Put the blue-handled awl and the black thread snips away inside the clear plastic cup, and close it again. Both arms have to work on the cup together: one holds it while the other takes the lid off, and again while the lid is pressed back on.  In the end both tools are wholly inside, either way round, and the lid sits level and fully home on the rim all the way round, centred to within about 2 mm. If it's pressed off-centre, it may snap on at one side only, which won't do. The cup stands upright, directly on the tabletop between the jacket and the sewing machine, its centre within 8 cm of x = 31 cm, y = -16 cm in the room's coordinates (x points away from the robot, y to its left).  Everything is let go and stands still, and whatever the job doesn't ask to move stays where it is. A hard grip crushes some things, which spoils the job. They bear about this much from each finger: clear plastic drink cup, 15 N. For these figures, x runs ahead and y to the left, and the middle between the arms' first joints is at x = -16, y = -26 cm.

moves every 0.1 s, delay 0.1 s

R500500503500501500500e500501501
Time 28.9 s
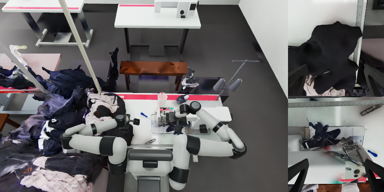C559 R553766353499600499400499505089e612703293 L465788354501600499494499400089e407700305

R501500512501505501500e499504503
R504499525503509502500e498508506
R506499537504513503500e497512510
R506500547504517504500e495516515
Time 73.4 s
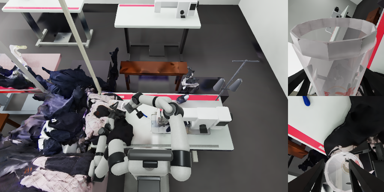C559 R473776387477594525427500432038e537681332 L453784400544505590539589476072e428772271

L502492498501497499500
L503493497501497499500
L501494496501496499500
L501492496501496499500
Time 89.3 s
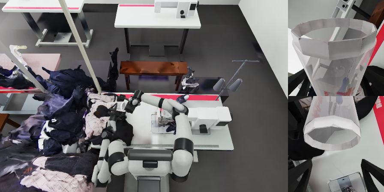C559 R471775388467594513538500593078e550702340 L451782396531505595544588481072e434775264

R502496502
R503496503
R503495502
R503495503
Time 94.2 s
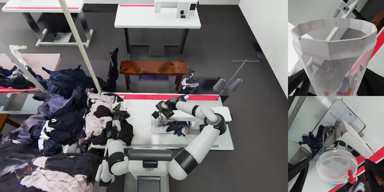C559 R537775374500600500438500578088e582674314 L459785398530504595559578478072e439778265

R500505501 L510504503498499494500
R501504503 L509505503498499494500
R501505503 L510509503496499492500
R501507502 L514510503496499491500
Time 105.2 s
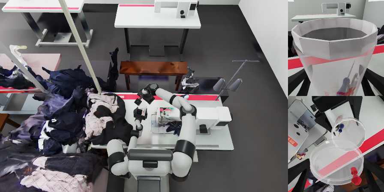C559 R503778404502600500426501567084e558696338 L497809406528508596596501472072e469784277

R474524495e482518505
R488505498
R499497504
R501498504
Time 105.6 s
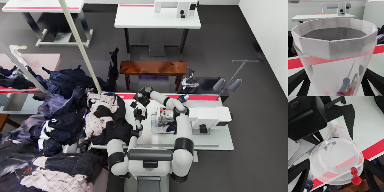C559 R495787403501600498424502566084e552703340 L497809406528508596596501472072e469784277

R501498504
R501498504
R501498503
R500499502
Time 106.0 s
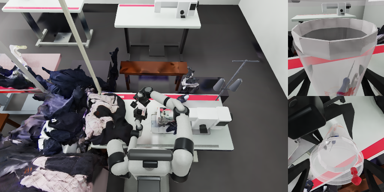C559 R495787403501600499425501566084e552703340 L497809406528508596596501472072e469784277

hold
hold
R499501500
R499503500
R500504500
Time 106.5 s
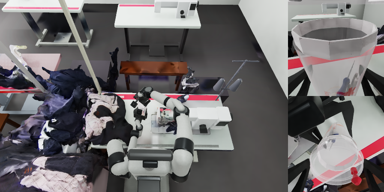C559 R496787404501600500425501566084e552703340 L497809406528508596596501472072e469784277

R499505498
R498506498
R498507497
R498506496
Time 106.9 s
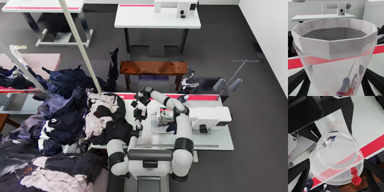C559 R496787405501600501425500567084e552703340 L497809406528508596596501472072e469784277

R498504497
R498504497
R498504496
R498504496
R498502497
R499501498
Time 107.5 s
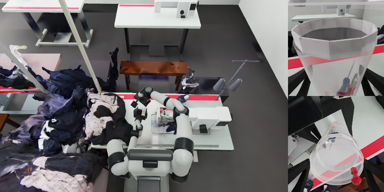C559 R496788404501600500426500567084e551704340 L497809406528508596596501472072e469784277

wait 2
R498502499
R497504498
R497506498
R500506500
R502504501
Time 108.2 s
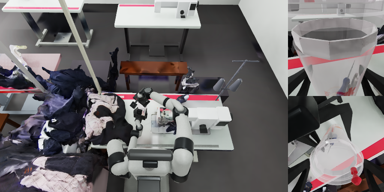C559 R494789403500600500425500566084e551705340 L497809406528508596596501472072e469784277

R503504501
R502504501
R502505501
R502506500
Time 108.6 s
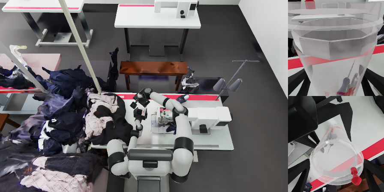C559 R495790404500600500425500566084e551705340 L497809406528508596596501472072e469784277

R501507499
R500508498
R498509497
R498509498
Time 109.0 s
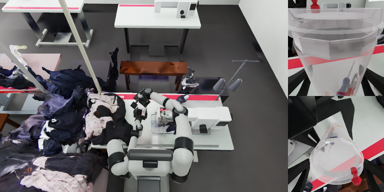C559 R495792404500600500426500567084e551706341 L497809406528508596596501472072e469784277

R498505499
R498506498
R498506498
R498506499
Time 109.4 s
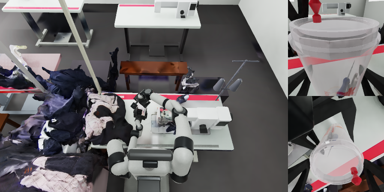C559 R495794404500600500426500567084e550707341 L497809406528508596596501472072e469784277

R498504499
R498503499
R498503498
R498503499
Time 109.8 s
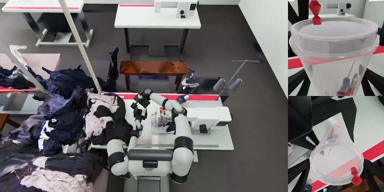C559 R495794404500600500426500567084e550708341 L497809406528508596596501472072e469784277

R498503499
R498503498
R499503498
R499503499
R500503499
R498503498
R499503499
R499503499
R498503498
R499503498500499500514
R499503499500499500506
R499503499
hold
R503500501
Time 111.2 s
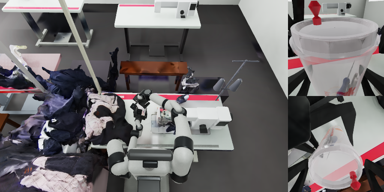C559 R494795404500600500425500566088e549708341 L497809406528508596596501472072e469784277

R503500501
R502499501 L500500500500500500518
L500500500500500499518
L500500501500500500513
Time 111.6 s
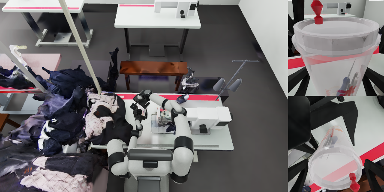C559 R494795404500600500425500566088e549708341 L497809406528508596596501472082e469784277

hold
L500498501
L500498501
L500498501
R500495500 L498496495
R500491500 L497495490
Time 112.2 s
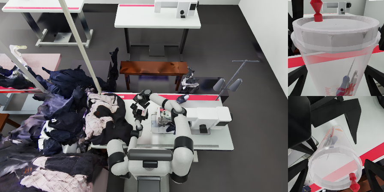C559 R494795404500600500425500566088e549708341 L497810406528509596596500472089e469784276

R501488501 L495493487
R499488499 L496490489
R498488499 L498488491
R498489500 L499489492
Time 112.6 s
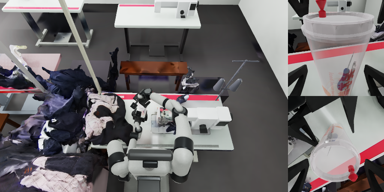C559 R495792404501600500425500566088e550706341 L495810401527510596596501473089e468784272

R499491500 L499490493
R499492499 L498490494
R499492499 L498490494
R498492500 L499489495
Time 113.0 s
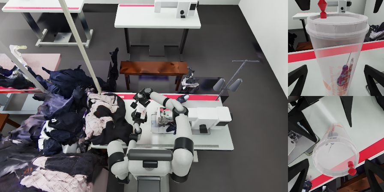C559 R495790404501600500425500566088e551705340 L495809398527510596596501473089e467783269

R498492500 L499490495
R498493499 L499490495
R499493499 L499490496
R499493499 L499491496
